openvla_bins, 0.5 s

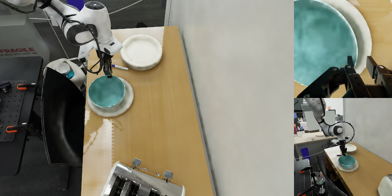R -181 -120 1022, 1 63 78, -7 -78 63, 30. Camera 930, 1 -46 -89

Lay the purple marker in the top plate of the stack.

142 70 149 163 155 175 88
